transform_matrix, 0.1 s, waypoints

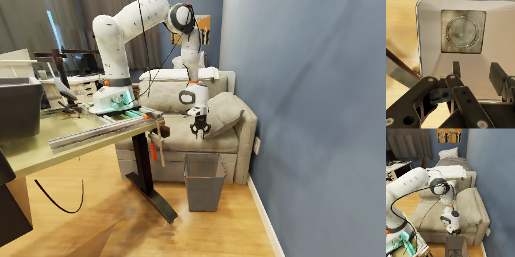R 372 -234 525, -1 0 -100, 69 -72 0, 41. Camera -335 -829 991, 67 63 -40, 68 -73 0
matrix: 0.721 0.693 -0.009 0.372 0.693 -0.721 -0.003 -0.234 -0.009 -0.004 -1.000 0.525; gripper: 0.041

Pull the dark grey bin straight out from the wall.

matrix: 0.720 0.694 -0.007 0.371 0.694 -0.720 -0.005 -0.235 -0.008 -0.001 -1.000 0.523; gripper: 0.040
